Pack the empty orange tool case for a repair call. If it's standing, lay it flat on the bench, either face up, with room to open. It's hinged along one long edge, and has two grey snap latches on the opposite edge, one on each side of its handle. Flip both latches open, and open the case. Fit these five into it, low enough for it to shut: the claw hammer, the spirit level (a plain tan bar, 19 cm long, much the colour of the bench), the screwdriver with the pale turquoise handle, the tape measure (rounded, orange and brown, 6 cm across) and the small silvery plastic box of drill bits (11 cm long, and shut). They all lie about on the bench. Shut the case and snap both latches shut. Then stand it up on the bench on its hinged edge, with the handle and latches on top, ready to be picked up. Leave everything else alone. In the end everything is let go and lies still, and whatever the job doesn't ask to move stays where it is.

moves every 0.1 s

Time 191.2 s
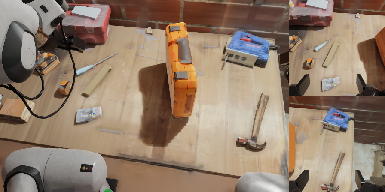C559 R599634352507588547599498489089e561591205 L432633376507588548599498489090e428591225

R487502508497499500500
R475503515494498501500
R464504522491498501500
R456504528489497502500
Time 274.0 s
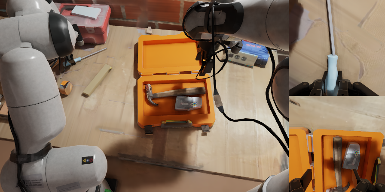C559 R543688395482598492503493400079e569568294 L391728446499600500541500409023e424596351

R525487523491505516500 L503462496500502500490
R517494520492504513500 L504458494
R515496520492503513500 L510451486498503499490
R515496520492503513500 L515449480498504500490
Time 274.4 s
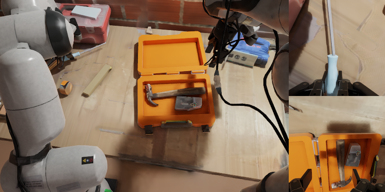C559 R552684401470595487500487401079e572570300 L392719448500600501539501408023e425593348

R514495519493503513500 L517454476498505500490
R520491523492504515500 L526465467498506501490
R524488526491504517500 L533476459497506502490
R527487528491504518500 L539484453497506503490
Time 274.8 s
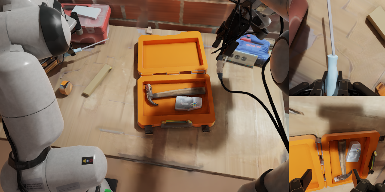C559 R559681406458589482498480402079e575575308 L399710444502600501534500406023e427586342

R530486532491504519500 L542489451498506503490
R530487533491505519500 L542490451499506503490
R529487534491504519500 L540491452499505503490
R530487535491504520500 L538490452500505503490
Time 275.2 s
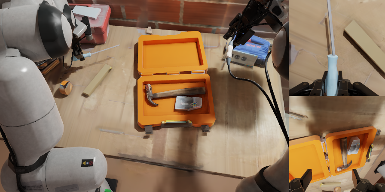C559 R569676413444580478497471404079e582583319 L412710435503600499527499404023e430580336

R530486535491504520500 L538490452500504504490
R531486535492504520500 L537490453500503504490
R532486536491505519500 L538490453500503504490
R531485536491505519500 L538490454500503503490
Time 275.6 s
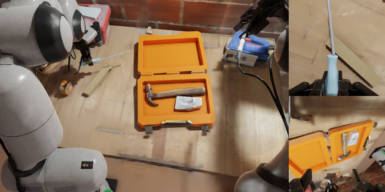C559 R578672420432569475499465406079e591596329 L422710428502600499522499402023e433576330

R521489528493504514500 L538490454501503503490
R512494519496502510500 L537491453501503503490
R503497512498501506500 L536491454501503503490
R496493507498501504500 L536491453501503503490
